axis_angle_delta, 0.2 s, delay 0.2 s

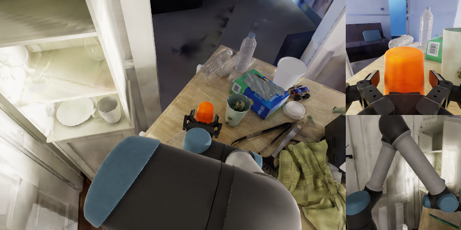R 589 -282 61, 81 -56 -17, -57 -82 -1, 85. Camera 149 -4 793, 54 -17 -82, -32 -95 -1

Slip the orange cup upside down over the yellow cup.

position: -5.9 4.1 3.1; rotation: -0.82 -0.55 0.15 0.1
